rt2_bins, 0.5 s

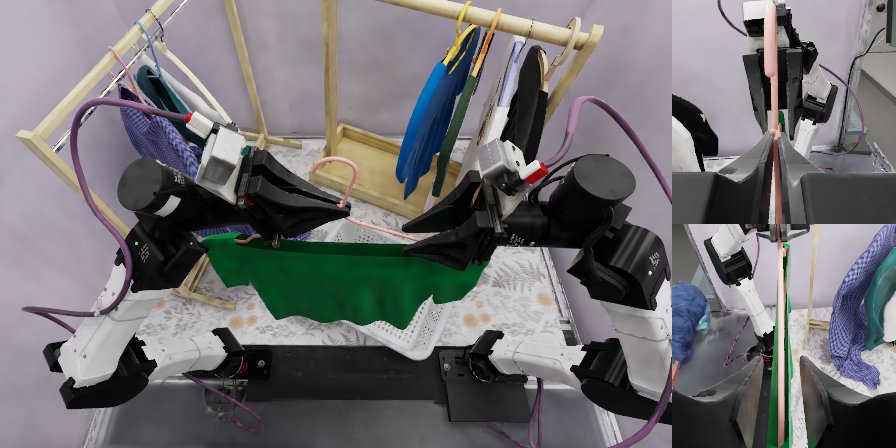R 66 -61 536, 4 100 -3, 100 -4 -6, 31. L 70 37 598, -6 -95 31, -100 5 -1, 5. Camera -177 31 961, 52 2 -85, 2 -100 -1

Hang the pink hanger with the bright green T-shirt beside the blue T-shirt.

0 125 132 124 126 129 132 169 128 128 128 128 128 128 255
